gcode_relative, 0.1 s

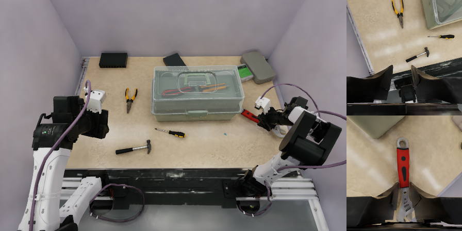R 315 -431 30, 51 38 -77, 76 -63 18, 31. L 192 291 214, 59 -13 -79, -24 -97 -1, 56. Camera -109 12 864, 48 0 -88, 0 -100 0

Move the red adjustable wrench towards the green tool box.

T1 G91 G1 X-0.1 Y-0.1 Z-0.9 A0.0 B0.0 C0.0 S0.0
T2 G91 G1 X-0.3 Y-0.2 Z-0.5 A0.0 B0.0 C0.0 S56.4
